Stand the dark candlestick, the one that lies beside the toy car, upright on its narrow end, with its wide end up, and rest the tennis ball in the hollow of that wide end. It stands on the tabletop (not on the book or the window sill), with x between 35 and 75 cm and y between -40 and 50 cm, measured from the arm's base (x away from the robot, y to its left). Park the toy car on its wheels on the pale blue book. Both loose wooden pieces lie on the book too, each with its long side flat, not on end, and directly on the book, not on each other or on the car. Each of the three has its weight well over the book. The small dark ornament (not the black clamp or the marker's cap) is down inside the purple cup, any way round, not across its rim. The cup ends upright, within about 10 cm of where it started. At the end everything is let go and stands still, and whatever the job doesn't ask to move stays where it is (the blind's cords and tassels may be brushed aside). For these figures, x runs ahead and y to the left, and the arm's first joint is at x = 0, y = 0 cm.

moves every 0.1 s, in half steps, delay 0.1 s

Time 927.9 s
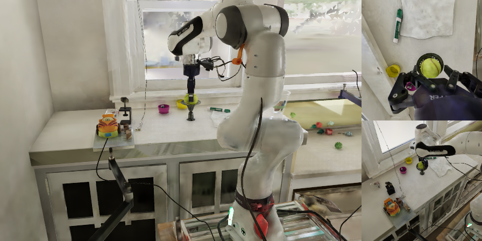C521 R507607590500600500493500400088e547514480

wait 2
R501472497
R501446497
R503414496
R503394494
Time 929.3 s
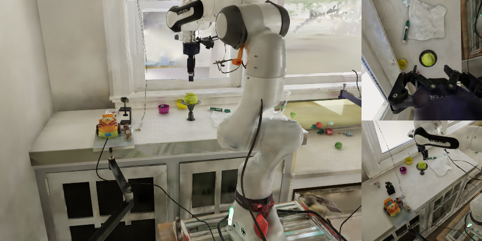C521 R507584591501600501493501400088e547514478

R500496491
R498496492
R497496495
R497496495
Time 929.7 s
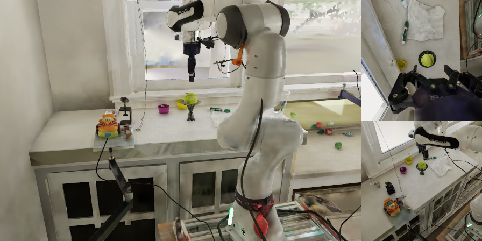C521 R508584590501600500493500400088e547514478

R498498497
hold
hold
hold
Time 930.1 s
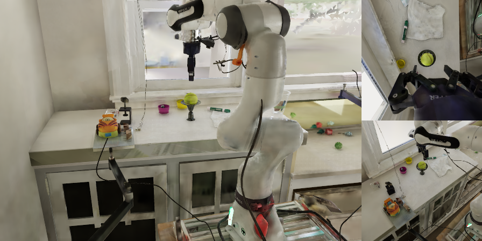C521 R507583590500600500493500400088e547514477

hold
hold
hold
hold
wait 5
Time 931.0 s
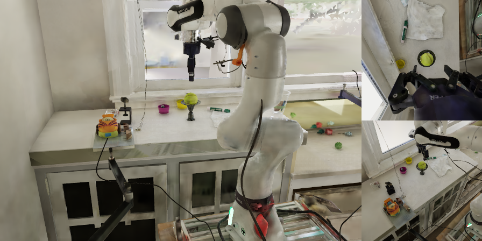C521 R507583590500600500493500400088e547514477

hold
hold
hold
hold
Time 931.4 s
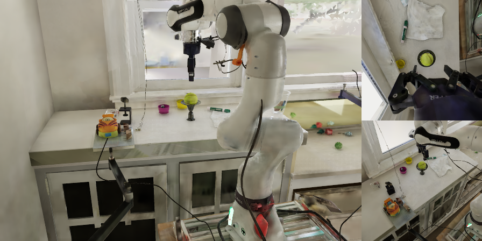C521 R507583590500600500493500400088e547514477

hold
hold
hold
hold
